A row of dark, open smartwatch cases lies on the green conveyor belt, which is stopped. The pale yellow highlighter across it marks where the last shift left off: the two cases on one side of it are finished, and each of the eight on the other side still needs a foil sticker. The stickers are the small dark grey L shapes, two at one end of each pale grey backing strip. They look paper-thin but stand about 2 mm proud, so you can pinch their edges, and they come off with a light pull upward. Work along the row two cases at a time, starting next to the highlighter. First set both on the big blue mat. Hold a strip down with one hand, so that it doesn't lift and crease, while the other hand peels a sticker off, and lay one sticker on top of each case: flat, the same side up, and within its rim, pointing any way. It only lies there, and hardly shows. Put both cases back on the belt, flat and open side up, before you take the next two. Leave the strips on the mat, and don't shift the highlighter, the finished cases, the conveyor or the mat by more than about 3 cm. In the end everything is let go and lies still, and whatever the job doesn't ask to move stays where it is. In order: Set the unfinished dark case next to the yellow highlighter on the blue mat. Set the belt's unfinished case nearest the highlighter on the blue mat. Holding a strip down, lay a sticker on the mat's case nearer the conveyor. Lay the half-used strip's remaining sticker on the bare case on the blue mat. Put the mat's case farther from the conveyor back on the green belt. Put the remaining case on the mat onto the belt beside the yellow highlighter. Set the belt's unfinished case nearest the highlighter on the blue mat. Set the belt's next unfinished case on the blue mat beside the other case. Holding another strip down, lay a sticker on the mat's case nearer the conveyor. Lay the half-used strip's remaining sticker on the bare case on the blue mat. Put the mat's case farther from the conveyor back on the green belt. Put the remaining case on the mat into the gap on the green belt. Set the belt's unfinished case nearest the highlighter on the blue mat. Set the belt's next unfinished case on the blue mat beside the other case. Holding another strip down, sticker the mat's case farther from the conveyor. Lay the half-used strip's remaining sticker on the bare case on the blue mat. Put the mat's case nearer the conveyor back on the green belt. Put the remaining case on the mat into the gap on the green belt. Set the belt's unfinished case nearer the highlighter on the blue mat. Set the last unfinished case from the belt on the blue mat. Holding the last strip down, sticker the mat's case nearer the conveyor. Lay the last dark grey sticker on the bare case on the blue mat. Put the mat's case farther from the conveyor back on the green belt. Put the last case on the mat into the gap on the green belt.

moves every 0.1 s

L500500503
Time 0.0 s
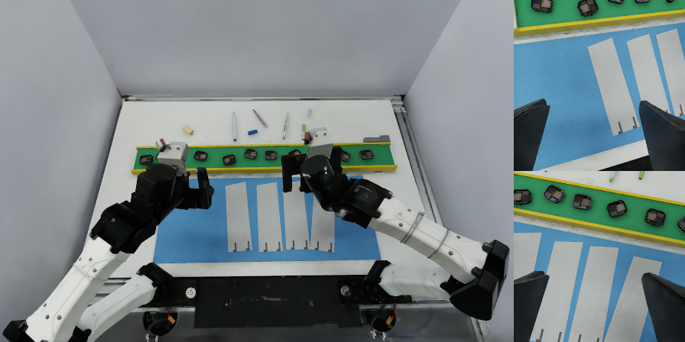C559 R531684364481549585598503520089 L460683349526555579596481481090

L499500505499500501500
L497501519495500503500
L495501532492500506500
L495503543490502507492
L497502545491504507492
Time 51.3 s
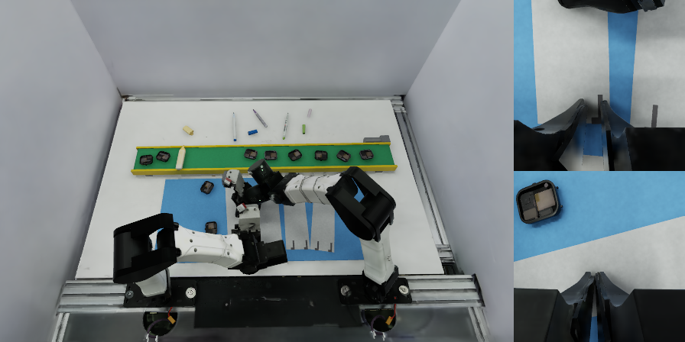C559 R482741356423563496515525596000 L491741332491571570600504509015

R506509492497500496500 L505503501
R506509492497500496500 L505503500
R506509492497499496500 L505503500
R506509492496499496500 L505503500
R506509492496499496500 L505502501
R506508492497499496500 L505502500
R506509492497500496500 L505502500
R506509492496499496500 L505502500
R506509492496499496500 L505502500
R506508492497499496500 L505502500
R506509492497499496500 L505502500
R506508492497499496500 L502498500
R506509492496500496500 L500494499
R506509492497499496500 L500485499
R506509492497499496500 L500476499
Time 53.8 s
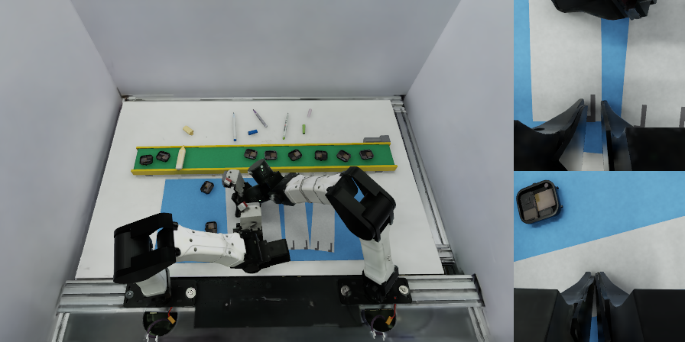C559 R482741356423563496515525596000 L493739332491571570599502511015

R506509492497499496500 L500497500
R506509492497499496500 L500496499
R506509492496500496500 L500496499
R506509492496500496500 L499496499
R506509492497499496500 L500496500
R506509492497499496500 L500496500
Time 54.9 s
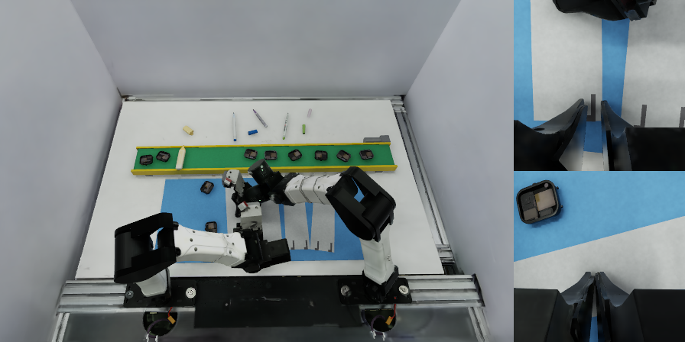C559 R482741356423563496515525596000 L493738332490571570599502511015

R506509492496500496500
R506509492496500496500
R506509492496500496500 L500501500
R506509492497499496500 L500503500
R506509492497499496500 L499506500
R506509492496500496500 L498509499
R506509492497500496500 L497509499
R506509492497500496500 L497511499
R506509492496500496500 L496513499
R506509492496500496500 L495513499
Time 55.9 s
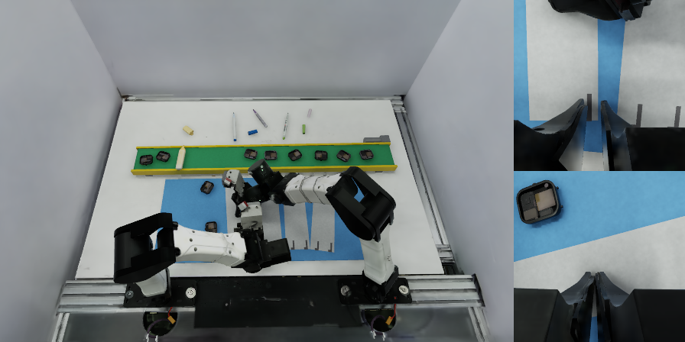C559 R482741356423563496515525596000 L494738332492571570599500511015

R506509492496500496500 L494512499
R506509493497499496500 L494512499
R506508493497499496500 L494511499
R506508492497500496500 L494511499
R506509492496500496500 L494510499
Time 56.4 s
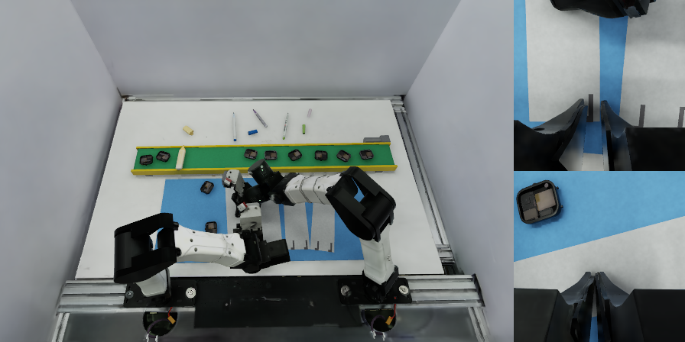C559 R482741356422563496515525596000 L494740332492571570599500511015

R506508492496500496500 L496508499
R506509492496500496500 L498505499
R506509493497500496500
R506509492497499496500
R506509493497499496500
R506509493496500496500
R506509492496500496500
R506509492496500496500 L500503500
R506509492497500496500 L500507500
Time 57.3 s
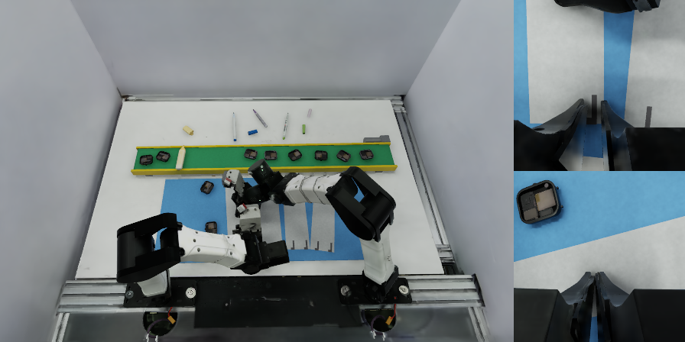C559 R482741356422563496515525596000 L493741332491571570599502512015

R506509493497499496500 L500506500
R506509493497500496500 L500506500
R506509492496500496500 L500506500500500500485
R506509492496500496500 L500505500500500500485
R506509492496500496500 L499506499500500500491
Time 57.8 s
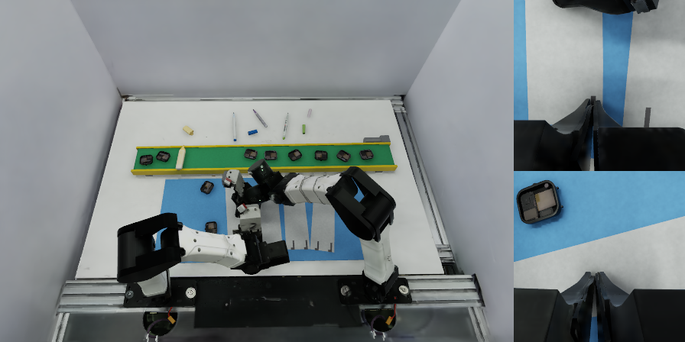C559 R482741356422563496515525596000 L493741332491571570599501512003

R506509493497499496500 L499506499
R506509492497499496500 L499506499
R506509493497500496500 L499506499
R506509493496500496500 L499504499
R506509492496500496500 L499502499
R506509492496500496500 L499498499
R506509493497500496500 L499495499
R506509493497500496500 L499490499
R506509492497499496500 L499485499
R506509493496500496500 L499469499
R506509492496500496500 L498453500
R506508493497500496500 L487446502
R506509492497500496500 L477447505
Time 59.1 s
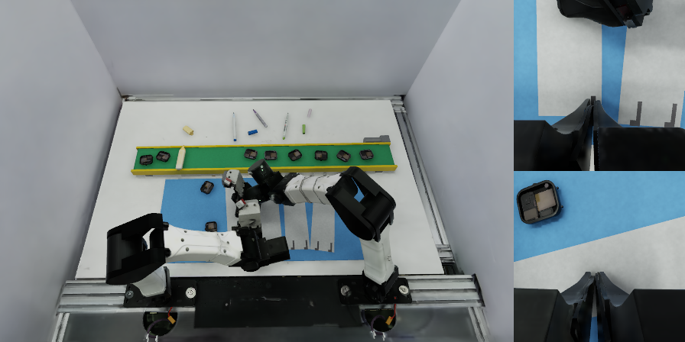C559 R482741356422563496515525596000 L493732332492571570599499512003

R506509493497500496500 L461464509
R506509493496500496500 L453479511500500504498
R506509492496500496500 L448492511499501506498
R506509492496500496500 L452498515499502506498
R506509492497500496500 L458498519499503504498
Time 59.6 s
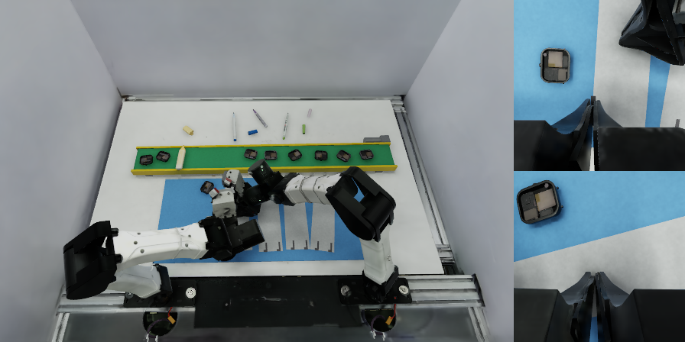C559 R482741356422563496515525596000 L475727337488571569598500517003

R506509493497500496500 L466497522500504502498
R506509493497500496500 L482495516500506500498
R506509492496500496500 L491499514501507500498
R506509493496500496500 L496502513501507499498
R506509492496500496500 L494506513501505499498
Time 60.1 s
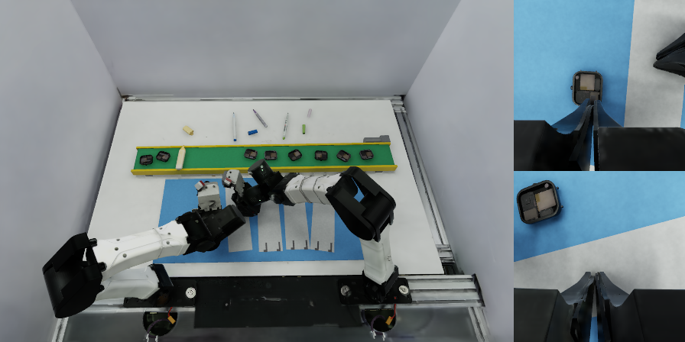C559 R482741356422563496515525596000 L466729342487572568599502517003

R506508493497500496500 L496502511502504499498
R506509492497500496500 L503500508502505498498
R506509493497500496500 L507500506503505497498
R506509492496500496500 L506502505502503497498
R506509492496500496500 L505503505502502498498
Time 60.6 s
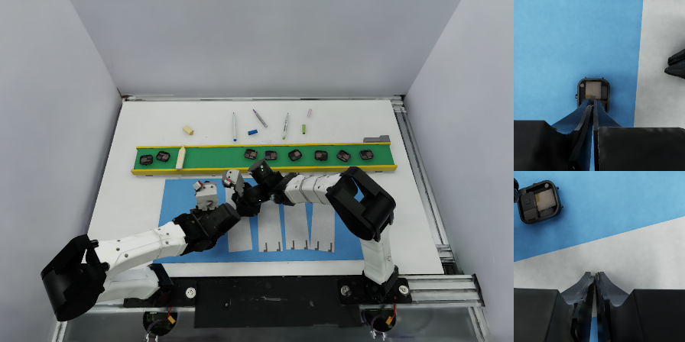C559 R482741356422563496515525596000 L463733344488573568599503515003

R506509493496500496500 L505503505502502498498
R506509493497500496500 L505502504502502499498
R506509493497500496500 L504502504502502499498
R506509493497500496500 L504501504502502499498
R506509493496500496500 L504500504502502499498
